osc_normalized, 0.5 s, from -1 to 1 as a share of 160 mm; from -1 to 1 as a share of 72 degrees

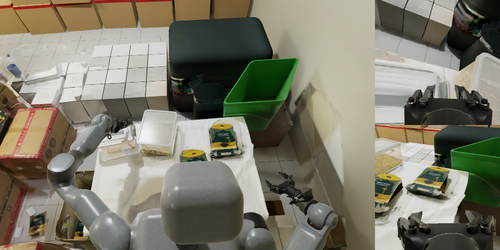R 301 -447 217, 76 31 -57, 39 -92 2, 89. L 706 339 160, 52 -23 -83, 15 -92 35, 41. Camera -81 -16 1346, 54 -1 -84, -5 -100 -2

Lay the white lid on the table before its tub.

[0.000, 0.000, 0.000, 0.000, 0.000, 0.000, -1.00, -0.076, 0.190, 0.053, 0.237, -0.043, -0.335, 0.06]
